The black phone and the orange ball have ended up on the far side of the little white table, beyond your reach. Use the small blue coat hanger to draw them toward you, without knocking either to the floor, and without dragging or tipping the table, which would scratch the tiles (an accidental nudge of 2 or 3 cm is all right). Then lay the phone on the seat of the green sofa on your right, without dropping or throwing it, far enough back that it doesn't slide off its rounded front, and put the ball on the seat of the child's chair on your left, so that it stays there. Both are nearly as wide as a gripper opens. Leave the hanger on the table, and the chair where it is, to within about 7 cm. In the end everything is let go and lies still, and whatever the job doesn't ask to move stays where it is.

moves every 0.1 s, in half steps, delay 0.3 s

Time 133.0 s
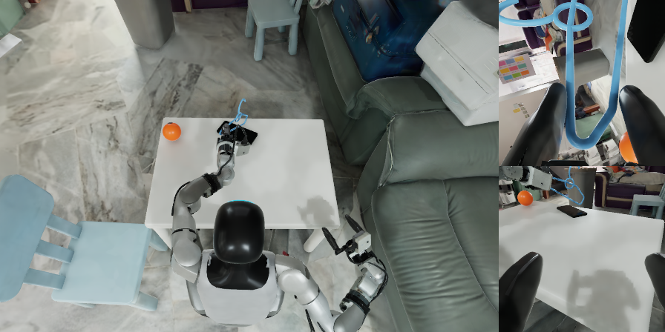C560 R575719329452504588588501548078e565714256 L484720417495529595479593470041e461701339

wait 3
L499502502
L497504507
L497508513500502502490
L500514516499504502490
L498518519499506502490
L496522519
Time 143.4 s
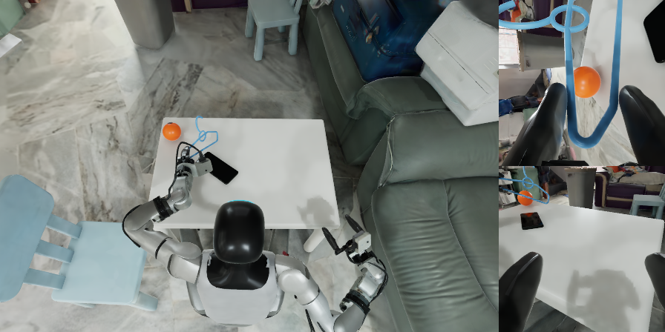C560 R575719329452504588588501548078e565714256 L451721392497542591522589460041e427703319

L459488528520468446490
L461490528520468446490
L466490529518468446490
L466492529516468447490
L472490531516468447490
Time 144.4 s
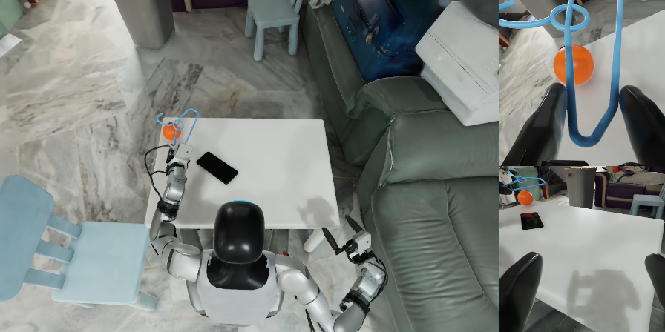C560 R575719329452504588588501548078e565714256 L440727403486533593591541500041e439722321

L487490534507474459490
L485496530505478468490
L477504524500482482490
L476510520497486488490
L477510516495490495490
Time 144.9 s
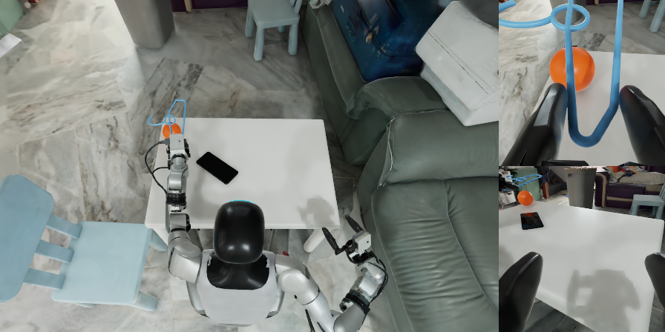C560 R575719329452504588588501548078e565714256 L438726410478535591598509520041e448722327

L477506514495490497490
L482498512498494500490
L490492511
L496482509
L502476508505498505490
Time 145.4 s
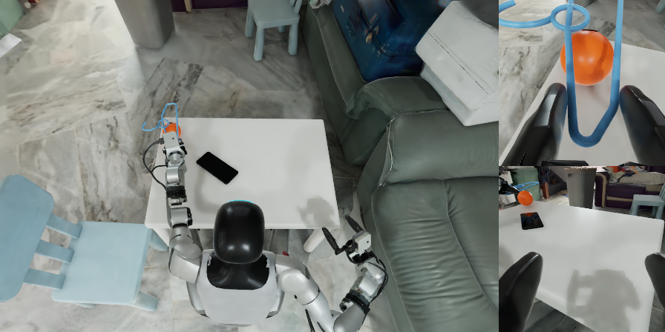C560 R575719329452504588588501548078e565714256 L432733413472543586595501530041e450718330

L502472508505498505490
L504472507507500504490
L506474507507502503490
L506474507507502503490
L505480505
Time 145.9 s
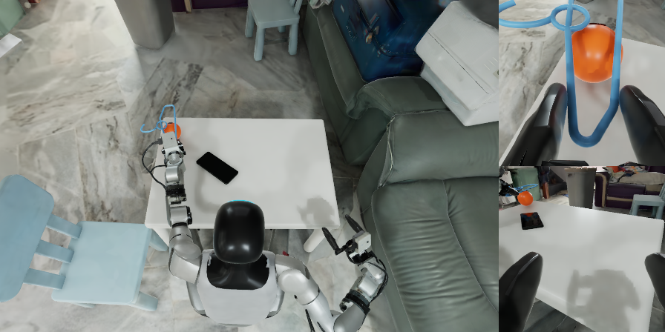C560 R575719329452504588588501548078e565714256 L431734413472544585595501531041e450718331

L503488503
L502494501
hold
hold
hold
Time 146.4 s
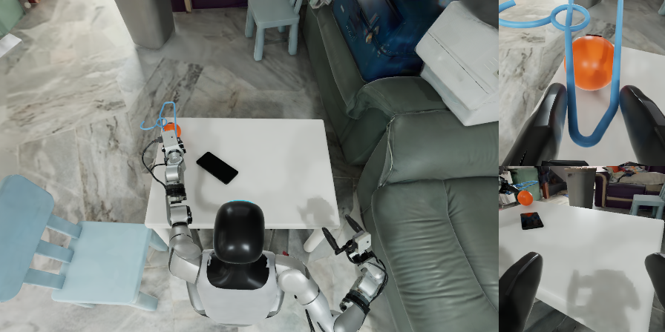C560 R575719329452504588588501548078e565714256 L432731414472542586595502530041e450717331

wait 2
L499502502
L497506503
L493514506
L491520506502498501490
L491524506
L491524506
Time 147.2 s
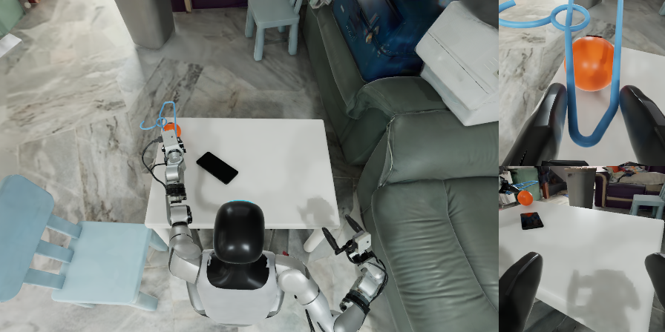C560 R575719329452504588588501548078e565714256 L431732414471542586595502531041e450717331

L496528501
L498526500
L500518498
L501518494
L502514489
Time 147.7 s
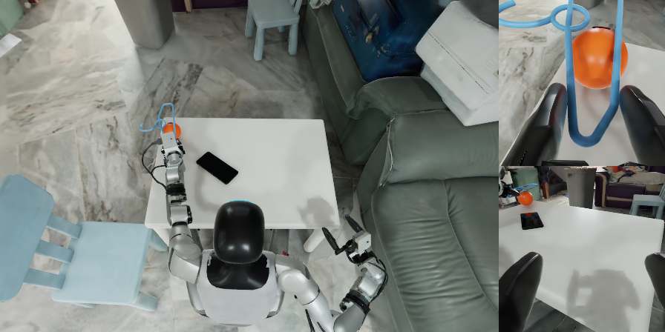C560 R575719329452504588588501548078e565714256 L430736415470540587595501532041e450717331

L502512483
L503512479
L503510477
L502510475
L504510472
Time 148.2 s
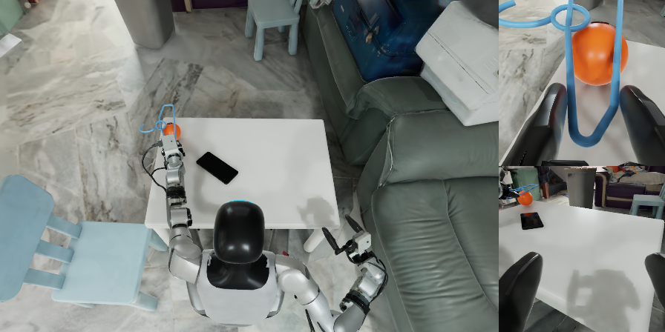C560 R575719329452504588588501548078e565714256 L430737414471539587595502531041e449719329

L506510472
L506512472
L507512470
L507512468
L508514465
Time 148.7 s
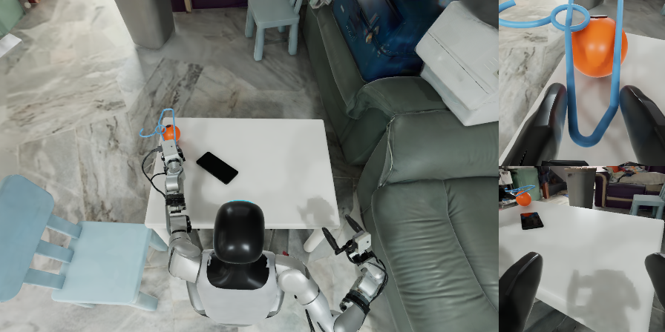C560 R575719329452504588588501548078e565714256 L431738408471539587595502531041e448725324

L508514465
L510516465
L512516462
L514518462
L515518459
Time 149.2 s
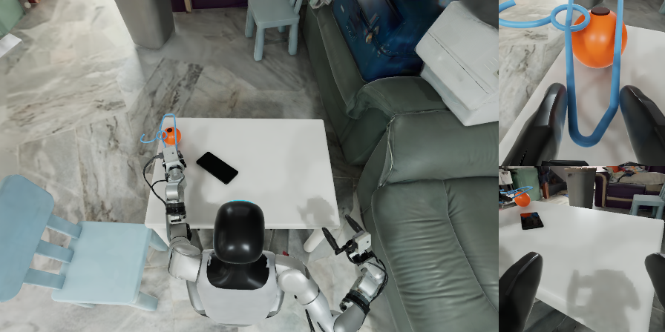C560 R575719329452504588588501548078e565714256 L433738401471539587595502531041e449730319

L517520459
L519520457
L516518455
L518516455
L513516452
